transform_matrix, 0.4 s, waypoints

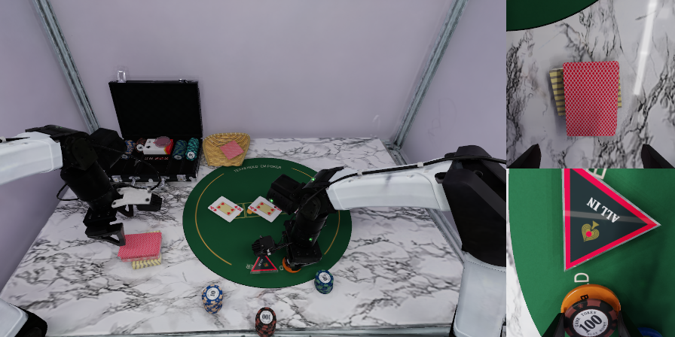R 217 -110 23, 0 13 -99, 99 13 2, 39. L 244 288 106, 1 -18 -98, -99 -11 1, 79. Camera -160 -6 637, 76 0 -65, 0 -100 1
right matrix: -0.132 0.991 -0.002 0.217 0.983 0.131 0.127 -0.110 0.126 0.015 -0.992 0.023; gripper: 0.039
left matrix: 0.115 -0.993 0.010 0.244 -0.977 -0.115 -0.177 0.288 0.177 0.011 -0.984 0.106; gripper: 0.079

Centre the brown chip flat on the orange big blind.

right matrix: -0.132 0.991 -0.007 0.218 0.984 0.132 0.121 -0.110 0.121 0.009 -0.993 0.020; gripper: 0.061
left gripper: 0.080
